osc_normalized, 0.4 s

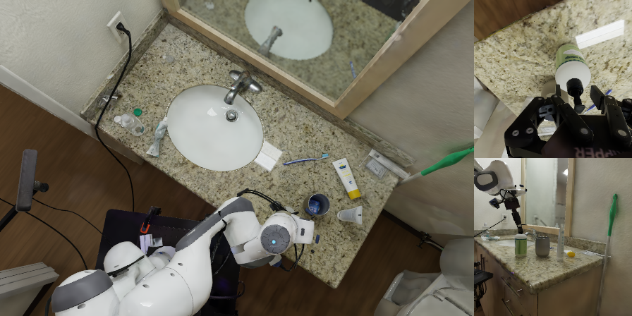R 245 -421 153, 20 -21 -96, 73 68 0, 53. Camera 211 -250 1241, 19 3 -98, 14 -99 0

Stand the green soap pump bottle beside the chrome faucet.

[0.002, -0.001, -0.041, 0.001, 0.008, 0.001, 0.70]
